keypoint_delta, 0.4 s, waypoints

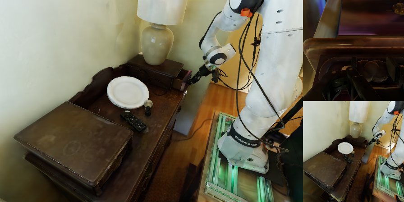R 343 564 925, -46 86 21, -42 0 -91, 51. Camera 604, 6 64 77, 100 -9 0

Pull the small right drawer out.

R576498463488504461521504535
